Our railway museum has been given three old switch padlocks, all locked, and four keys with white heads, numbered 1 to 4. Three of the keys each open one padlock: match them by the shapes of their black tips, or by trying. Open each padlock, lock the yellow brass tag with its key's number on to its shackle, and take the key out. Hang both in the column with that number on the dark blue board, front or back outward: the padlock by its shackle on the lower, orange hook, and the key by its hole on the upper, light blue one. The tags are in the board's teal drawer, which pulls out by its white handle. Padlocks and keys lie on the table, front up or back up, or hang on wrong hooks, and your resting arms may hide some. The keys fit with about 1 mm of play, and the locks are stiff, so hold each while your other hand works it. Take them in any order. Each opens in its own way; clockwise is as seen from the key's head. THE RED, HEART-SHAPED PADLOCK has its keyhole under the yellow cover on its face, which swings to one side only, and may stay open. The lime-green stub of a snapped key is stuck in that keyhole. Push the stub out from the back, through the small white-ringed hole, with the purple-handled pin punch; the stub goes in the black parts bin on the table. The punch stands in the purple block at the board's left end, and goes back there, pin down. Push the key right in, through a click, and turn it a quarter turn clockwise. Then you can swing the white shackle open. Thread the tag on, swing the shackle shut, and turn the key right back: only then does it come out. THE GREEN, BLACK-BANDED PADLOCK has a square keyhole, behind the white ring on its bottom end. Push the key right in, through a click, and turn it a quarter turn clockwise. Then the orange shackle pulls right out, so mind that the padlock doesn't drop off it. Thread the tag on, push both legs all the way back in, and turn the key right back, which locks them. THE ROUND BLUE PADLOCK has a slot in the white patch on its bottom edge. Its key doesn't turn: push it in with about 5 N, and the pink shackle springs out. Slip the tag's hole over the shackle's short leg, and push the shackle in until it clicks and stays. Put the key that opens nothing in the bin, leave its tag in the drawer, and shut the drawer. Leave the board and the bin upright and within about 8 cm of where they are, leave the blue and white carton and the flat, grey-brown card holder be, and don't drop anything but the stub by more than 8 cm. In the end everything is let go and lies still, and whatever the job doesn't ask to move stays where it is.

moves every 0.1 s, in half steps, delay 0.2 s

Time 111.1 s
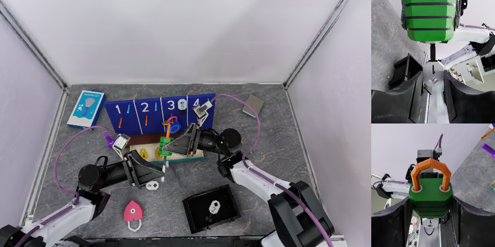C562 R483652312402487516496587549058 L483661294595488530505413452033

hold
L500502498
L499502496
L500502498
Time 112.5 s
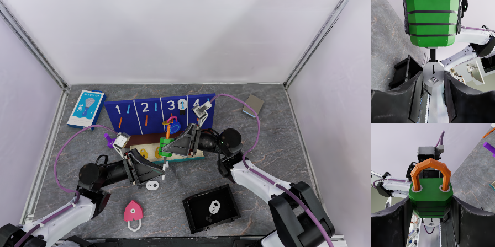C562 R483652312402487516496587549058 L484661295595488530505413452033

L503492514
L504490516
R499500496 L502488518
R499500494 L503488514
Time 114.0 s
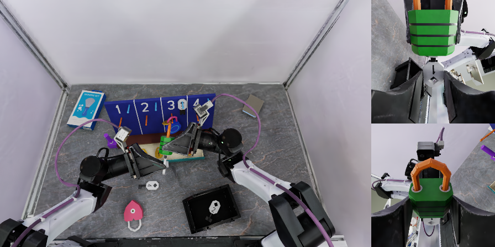C562 R483652313403486518497587549058 L484659299595489529505412452033

R499502496 L499496504
R499502496 L499496504
R499502496 L498496500505490513490
R499502496 L500498498506482527490
R499502496 L499500496507474539490
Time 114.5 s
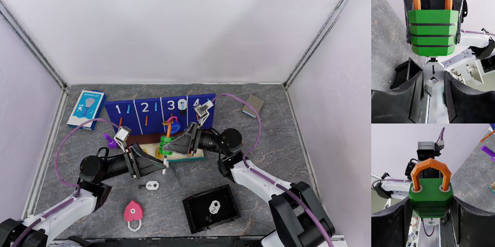C562 R484652313403486518497587549058 L484659299595490529505412452033

R499504496 L499504496511468547490
R498510500 L498508500512468551490
R499512502493504497490 L497512503512468553490
R499512504493504497490 L497512503513470555490
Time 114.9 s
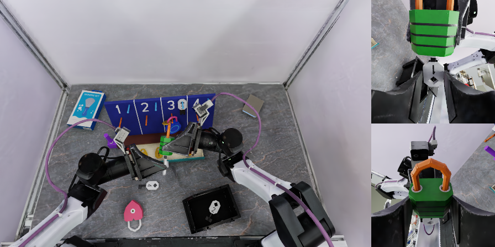C562 R483650312402485515495586551058 L484658298590509542530417453033

R499512504493504497490 L497512503513470555490
R499512502495504497490 L495510503515470554490
R499510502 L494510501515472554490
R498508500 L492508502515472554490
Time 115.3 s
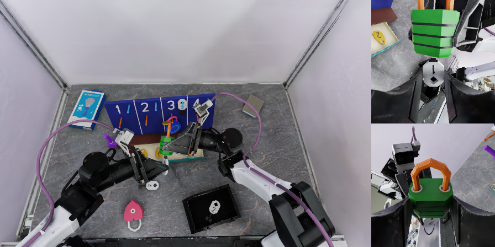C562 R484651313402486516495587550058 L485658298580528553553427457033

R498506500 L492506502514472552490
R500506502 L493506504514474552490
R501504504 L495506505514474552490
R501502506 L495504505514474550490
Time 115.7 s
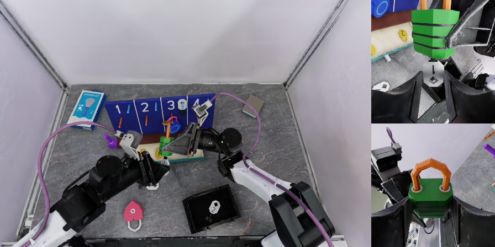C562 R483651312402486515496587549058 L484659298562545564576446464033

R501498504 L494500508514474550490
R501498504 L493498506513474548490
R500496502 L495498505513474548490
L495498503513474546490
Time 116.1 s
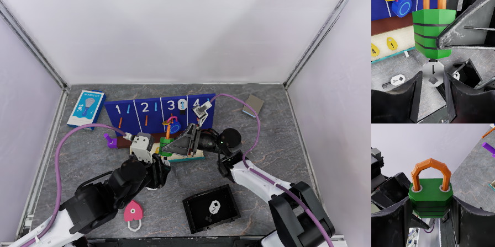C562 R483652312402487516497587549058 L484660298540556573591470473033

L496498501513472546490
L496498501512472544490
L494498499512470544490
R501496498 L496498499512470542490
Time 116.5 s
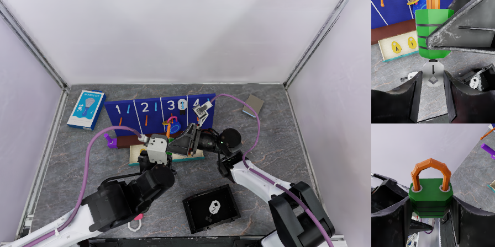C562 R483652313402487517497587549058 L484660299515560579599497484033

L495498497512470542490
R501498498 L495498497511478528490
R501498498 L495498497509486514490
R501496496 L495496495509494502490
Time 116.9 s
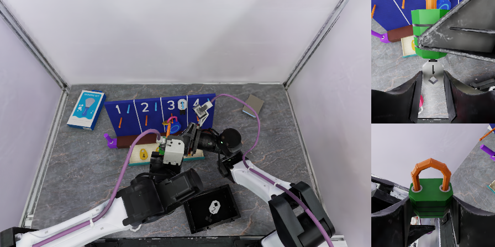C562 R483653313402487518498587549058 L484660299489558581598522497033

R501494498 L495494497508496500490
R502494500 L496494499509498502490
R502496500 L496494499509498502490
R502496500 L496496499507498503490
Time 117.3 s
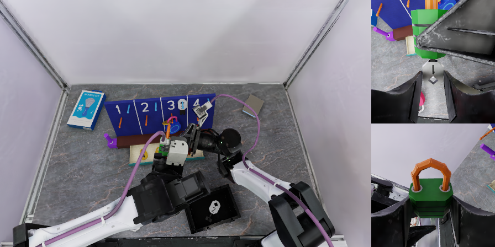C562 R483652313402487517497587549058 L484660299489558581598521499033

L494498501
L494498501
L495500503
L495500503
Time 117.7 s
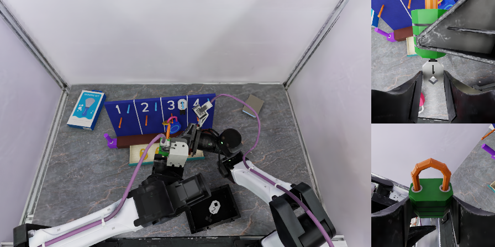C562 R483652312402487517497587549058 L484659298488556582598522499033

L495500503
L495500503
L495500503
L495500503
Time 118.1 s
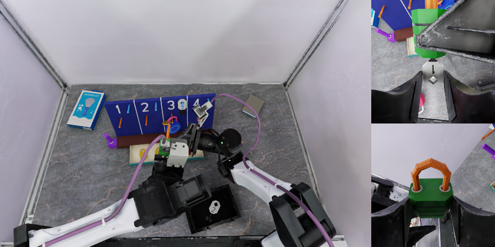C562 R483652312402487517497587549058 L484659298488555582598522499033

L495500503500500500522
L497500503500500500522
L498500500500500500521
R501500506 L498504492494502501500
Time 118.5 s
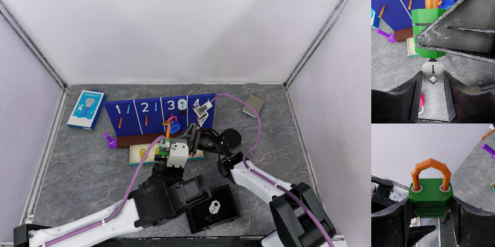C562 R483652312402487516496588548058 L484659299488553584598521501052

R502502508 L496508491490504502500
R502500508 L495508489490504502500
R502500508 L497508488490504502500
R501500506 L497508488490504502500
R501500506 L498508490492502502500
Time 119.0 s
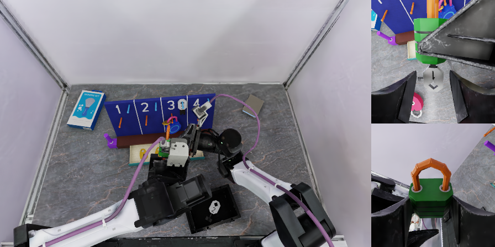C562 R483652311402487515496588548058 L484658299488552584598521501054

R499500506 L499504494
R499500506
R499500504
R499500504 L502496501
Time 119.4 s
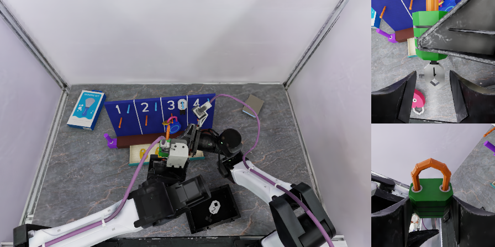C562 R483652311402487515496587548058 L484660298488555582597523500054

R499500504 L502496501
R499500504 L503496503
L503496503
L503496503
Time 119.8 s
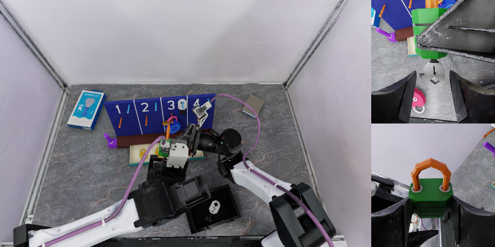C562 R483652312402487516496587549058 L484660298488555582597523499054

L502496501
hold
hold
L503492487
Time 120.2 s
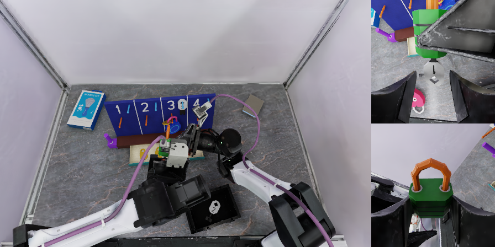C562 R483652312402487516497587549058 L484659298488555582598522499054

L504484474
L504476464
L506478454
R501500506515504501490 L493504444488494501512
